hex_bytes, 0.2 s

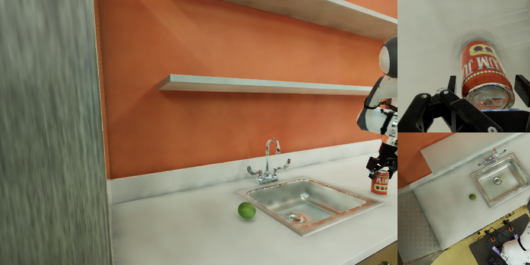R 802 323 859, -3 97 25, -100 -1 -7, 72. Camera 396, 0 12 99, 100 2 0

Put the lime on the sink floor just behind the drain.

7FF8037897FE7FF7FC013
